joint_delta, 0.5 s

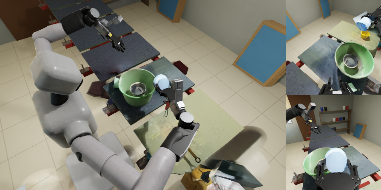R joints 112 69 -118 -92 94 2 49, 485 -128 294, 29 94 -17, 95 -31 -9, 67. L joints -139 77 120 -99 -66 52 -53, 459 269 283, 43 -53 -73, -78 -63 0, 23. Camera 64 -540 992, 33 49 -81, 83 -56 1

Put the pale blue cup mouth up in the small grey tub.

R404446536492616297518490 L500500500500500500500501
